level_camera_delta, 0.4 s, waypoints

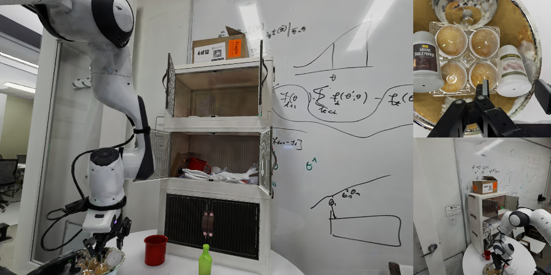R -288 319 664, -10 90 41, 60 -28 75, 56. Camera 423, 0 -8 100, 100 -4 0

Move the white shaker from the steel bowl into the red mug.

R504517512499502499499
